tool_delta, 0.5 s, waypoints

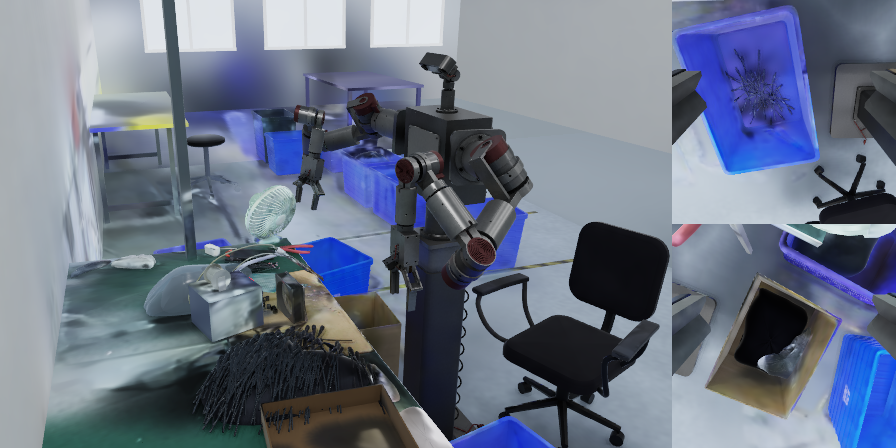R -120 729 2187, -18 98 -6, -69 -8 72, 83. L 169 707 1349, 1 100 1, -33 0 94, 82. Camera 853, 0 34 94, 100 0 0

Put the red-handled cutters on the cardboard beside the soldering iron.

R558409543504512567500 L499497500500500500500
